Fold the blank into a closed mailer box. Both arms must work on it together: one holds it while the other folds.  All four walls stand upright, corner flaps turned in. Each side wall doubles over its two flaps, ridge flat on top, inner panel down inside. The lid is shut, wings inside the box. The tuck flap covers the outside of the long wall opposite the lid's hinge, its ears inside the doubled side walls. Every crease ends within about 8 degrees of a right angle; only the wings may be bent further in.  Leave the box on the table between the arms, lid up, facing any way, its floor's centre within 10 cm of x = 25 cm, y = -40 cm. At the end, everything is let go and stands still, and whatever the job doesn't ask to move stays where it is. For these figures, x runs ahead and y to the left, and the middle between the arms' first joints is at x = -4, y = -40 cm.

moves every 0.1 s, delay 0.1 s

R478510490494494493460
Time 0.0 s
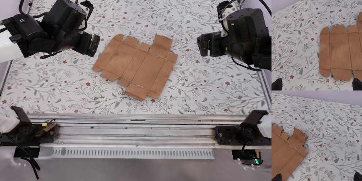C564 R564628363485560578598497522095 L459632366517569570591516462095

R457521479489487487460
R439528471484482481470
R434529468483482478495
R441529469484484477500
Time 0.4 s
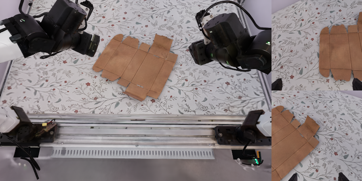C564 R549635356481571567591488539053 L459632366517569570591516462095

R444526468485485477500
R445524468485484478500
R444527467483484477500
R443530464481482476500
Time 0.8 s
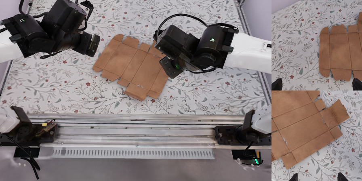C564 R528644347488585552577476558052 L459632366517569570591516462095

R444531462480480475500
R448531461478477472500
R453531461477475470500
R469541469482481476500
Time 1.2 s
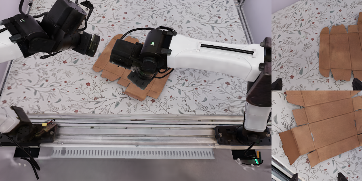C564 R505654338498594535558473577052 L459632366517569570591516462095

R487552477487488481500
R509539483492494486500
R510518490496497492500
R507505494498498496500
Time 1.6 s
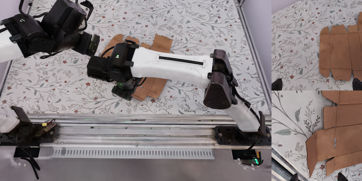C564 R497668333510597524545474586052 L459632366517569570591516462095

R504501495499498497500
R504500495499498497500
R504500495499499497500
R504500496
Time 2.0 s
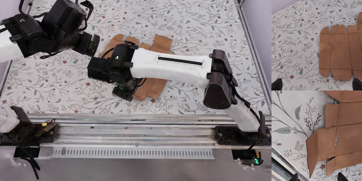C564 R497668332510597523544474586052 L459632366517569570591516462095

R504500496
R503500497
hold
hold
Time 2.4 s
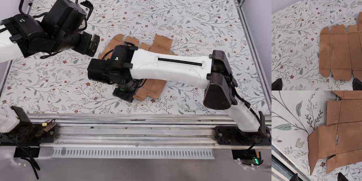C564 R498668331512597523542474587052 L459632366517569570591516462095

hold
hold
R498500501
R498500501
hold
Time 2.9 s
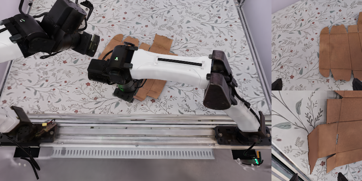C564 R498668331513597523542474587052 L459632366517569570591516462095

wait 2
R502510502500499500500
R504520503500498500500
R504520503
R503517505
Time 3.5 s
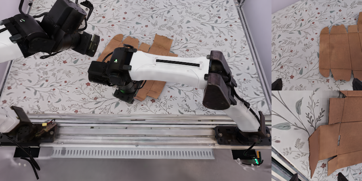C564 R500672331515596522541474587052 L459632366517569570591516462095

R497510508501500505500
R498511508501500505500
R499510507501500504500
R498506508501500505500
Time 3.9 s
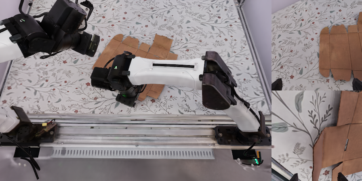C564 R500679331516596522539474588052 L459632366517569570591516462095

R497501508502501505500
R499500509501501504500
R500500509501501504500
R501502509501501503500
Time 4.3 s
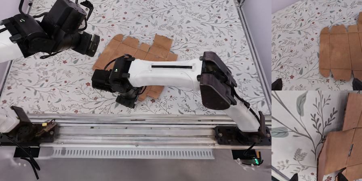C564 R500681331514596522538474589052 L459632366517569570591516462095

R503504509501502503500
R502501509501502503500
R502499509501502503500
R501496508501502503500
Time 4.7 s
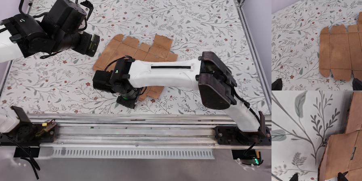C564 R500683331514597522538474589052 L459632366517569570591516462095

R501496508501502503500
R502496507
R502496507
R502495506
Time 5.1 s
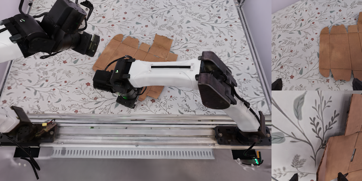C564 R500684332514597522539474588052 L459632366517569570591516462095

R500492505
R498491502
R498491500
R498494500
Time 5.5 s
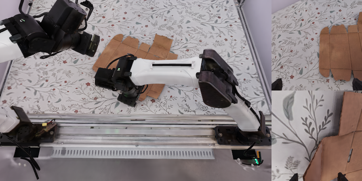C564 R500684334513597522541474588052 L459632366517569570591516462095

hold
R501502499
R501503499
R501503499
R501503499
R500503499
R500503499
R500503499
R500503499
R500503499
R501504499500499499460 L496503499499505500460
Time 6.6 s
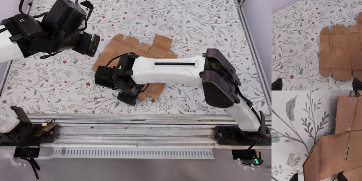C564 R500682334511597523541475588052 L459632366517569570591516462095

R501505498500499499460 L492505497498509500460
R501505499500500499461 L488508495497513501460
R501504499500500499486 L488506494498516500460
R501503500500500499495 L491504493498519499460
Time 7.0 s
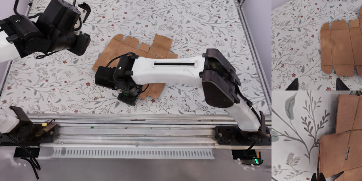C564 R500682334512597523541475588003 L455635365519572567589516457042

R501503500 L493505493498520499467
R501503500 L495506493498521499485
R500503500 L496507492498522499500
R496503503498504501500 L496507492498522498500
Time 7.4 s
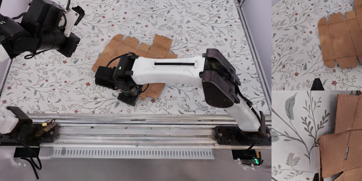C564 R500682334512597523541475588001 L449637364527574561582515445000

R493502506495508502500 L496506491498522498500
R488502509493512504500 L496506490498523498500
R486499511491515505500 L497507489498523498500
R488497513490518506500 L496509487497523499500
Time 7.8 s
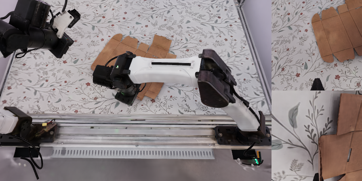C564 R497683334510598519545478587001 L445639364536576554573513433000

R489497513489519506500 L495510486496523499500
R489497511488520506500 L495510485496523499500
R489498509488520506500 L494511484496523499500
R489499509488521507500 L495512484495524499500
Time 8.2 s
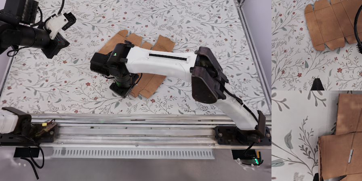C564 R492683339505599510559489580001 L441641362543577547562512422000

R489499508488521508500 L495514484494524499500
R487499509488522509500 L495514484494524499500
R486498510488522510500 L495510484495523498500
R484498511488523511500 L496506485496523497500
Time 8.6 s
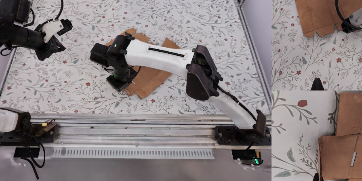C564 R488683343499600501572500569001 L437645360548580535548509413000

R484499511488523511500 L496503486496523496500
R482498512489523513500 L496502487497523496500
R480498512490523514500 L496502487496523496500
R478498513492522515500 L495502486496523496500
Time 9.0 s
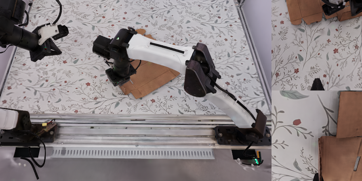C564 R485683346490599493584513553001 L433649358552582523533506406000

R478498512492522515500 L495502486496522495500
R478495513494522515500 L495502485496522495500
R477494516495522517500 L495502484496521495500
R477494517496522517500 L499498486497516495500
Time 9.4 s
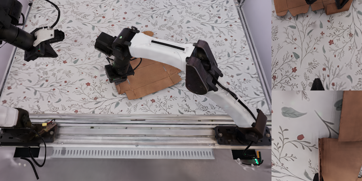C564 R481685348479597489590524536001 L428652357554584511516502401000

R477494519497521517500 L503496488497511494500
R480494517498516514500 L506493490498507494500
R480494516499514513500 L507493492498504494500
R481494515500513512500 L507493494498503494500
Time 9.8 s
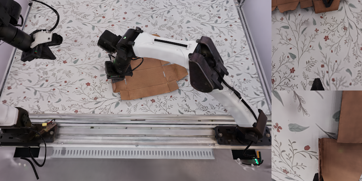C564 R477685350467594490592534520001 L427652355554584505506502400000

R483495513500513512500 L507493495497502494500
R483495513500513512500 L506494496497501494500
R484495513501513512500 L505496497498500496500
R484495513501512511500 L503498497
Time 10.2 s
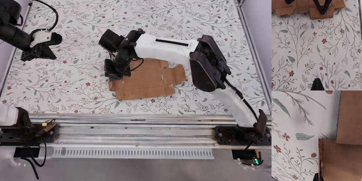C564 R474685352460591493591541510001 L428651355557582503504501400000

R487495510501509509500 L502500498
R490495508501506506500 L500500499
R493495507501504504500
R496495506501503503500
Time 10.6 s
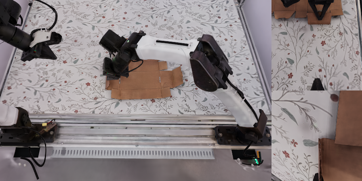C564 R472685353454589495588546504001 L429651354559581502504500400000

R496495505501503503500
R496495505501503503500
R497495505501502503500
R498495504
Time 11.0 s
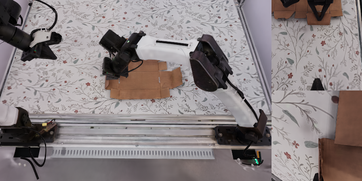C564 R471685354453588496588548503001 L429651354559581502504500400000

R499495503
R500495502
R500496502
R500496502
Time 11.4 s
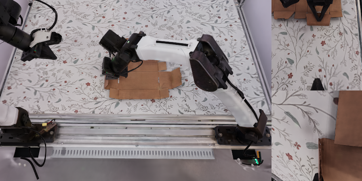C564 R471685354452587496587549502001 L429651354559581502504500400000

R501496502
R501496502
R501496502
R500496502
R500496502
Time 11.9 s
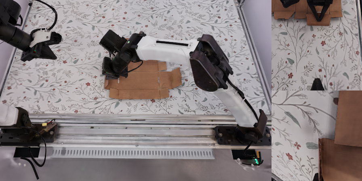C564 R471685354451587497587549502001 L429650354559581502504500400000

R500496501
R500496500
R499496499
R499497499
R499497499
R499497499
R499497499
R500496499500500500514
R500496499500500500514
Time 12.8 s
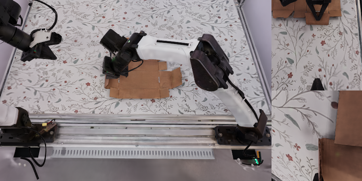C564 R471685355451587497587549502001 L429651354559581502504500400000

R504488499500500500512
R508482499
R516469499
R524460499
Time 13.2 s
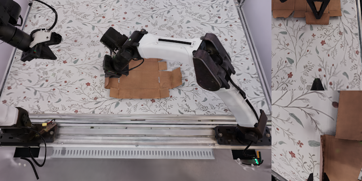C564 R472681355451587498587549502013 L429651354559581502504500400000

R544461499
R560466498
R565481497503491498500
R558491497508484500500
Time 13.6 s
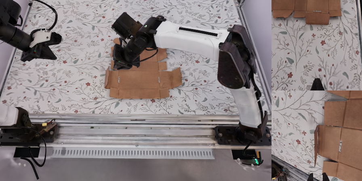C564 R485666356450587501587550502013 L429651354559581502504500400000

R543503495517470503500 L519506500500501506500
R531512493523460505500 L537511501500502512500
R523514495528453507500 L552515502501503517500
R520511498532450509500 L556515506502501519500
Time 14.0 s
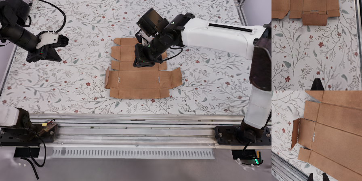C564 R503664356451587503584547528013 L435653352554584498499498400000

R519507500534449511500 L552517513503497520500
R519505500535448512500 L552517518503495520500
R518504500535447512500 L554516521504495521500
R518505499536446512500 L554515520505496521500
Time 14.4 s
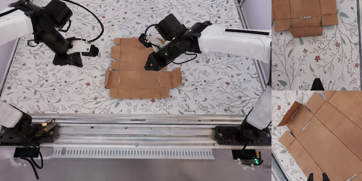C564 R513666356444583505559536573013 L453658351536593494493496400000

R519506497535445511500 L553518518506496522500
R521507495535445511500 L550523514505496523500
R510505494525458510500 L539534509505496527500
R501504492516471508500 L531543506504496530500
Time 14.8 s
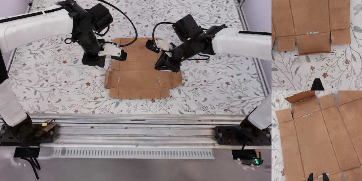C564 R523667358437578503518510598013 L471664355516599497493498400000

R492503490507482507500 L514544504504496525500
R491504490502488505500 L502540504503496518500
R492505490499492505500 L486525505503497510500
R493505490497494504500 L480513507503498505500
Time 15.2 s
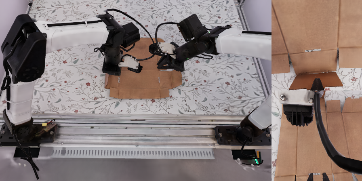C564 R523666359434575502501498600013 L479678355495600498494498400000

R494506492496496503500 L474508507502499500500
R496505494496498502500 L473500509503499495500
R497506496497499501500 L477491511504500488500
R499507498497500499500 L484486511504502482500
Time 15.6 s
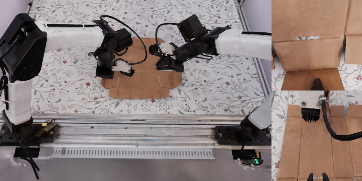C564 R522666357431572499497499600013 L469683354490599496498496400000

R501508499497500498500 L494486510503503481500
R501506500 L501488508502504482500
R501502500 L510477506502504479500
L515466504501505475500
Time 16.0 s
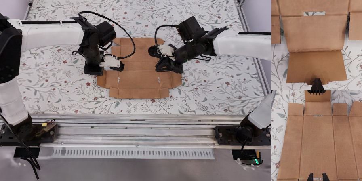C564 R522668357431573497497501600013 L463680355504600498500498400000

R497509500 L514462495499490470500
R493519500 L513465487497477467500
R489529501 L510474477493465467500
R487536500 L512477476491458466500
